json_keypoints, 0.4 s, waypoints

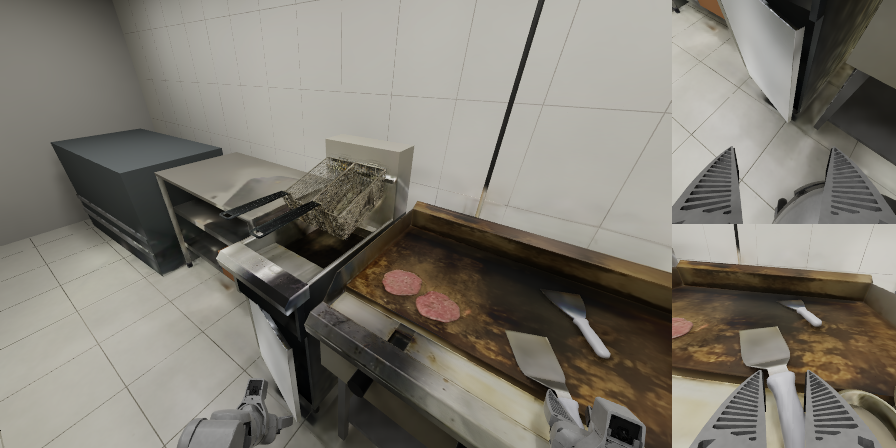R 337 -443 45, 73 -48 -49, -52 -85 5, 54. L 428 218 -224, 47 -1 -88, -1 -100 0, 119. Base. Camera 47 25 637, 86 1 -50, 1 -100 0
{"right": {"points": [248.6, -386.2, 103.3, 355.7, -412.0, 43.1, 317.5, -474.8, 47.0]}, "left": {"points": [371.0, 218.3, -118.4, 426.8, 148.3, -224.2, 428.6, 286.9, -224.1]}, "base": [0.0, 0.0, 0.000]}

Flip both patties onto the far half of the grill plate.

{"right": {"points": [248.4, -384.4, 101.3, 356.5, -407.8, 40.3, 315.8, -475.0, 44.7]}, "left": {"points": [370.9, 218.2, -118.4, 426.7, 148.3, -224.2, 428.5, 286.9, -224.0]}}
